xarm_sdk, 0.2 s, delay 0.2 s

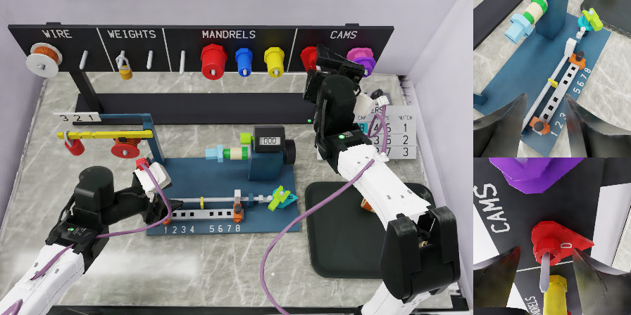R 560 -214 290, 96 -23 -16, -14 8 -99, 70. L 290 117 170, 48 -80 -35, -86 -51 0, 50. Camera -24 5 951, 46 -3 -89, -2 -100 3
right.set_servo_cartesian([560.4, -214.1, 290.2, -98.9, 2.8, -103.9])
right.set_gripper_position(692)
left.set_servo_cartesian([290.5, 117.1, 170.4, -179.4, -69.7, -59.6])
left.set_gripper_position(493)

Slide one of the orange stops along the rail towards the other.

right.set_servo_cartesian([558.7, -214.0, 289.7, -98.8, 3.1, -103.9])
right.set_gripper_position(697)
left.set_servo_cartesian([290.4, 117.2, 170.2, -179.6, -69.6, -59.4])
left.set_gripper_position(492)
